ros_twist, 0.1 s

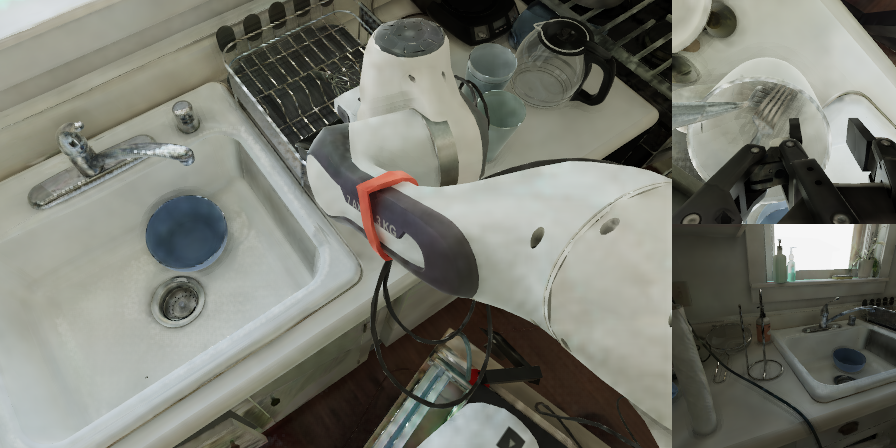R 286 -304 137, 1 1 -100, -46 89 0, 36. Camera 106 34 816, 28 -36 -89, -78 -63 0

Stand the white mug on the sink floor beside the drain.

twist: {linear: {x: -0.001, y: 0.000, z: 0.003}, angular: {x: -0.04, y: 0.00, z: -0.04}}
gripper: {position: 0.000}
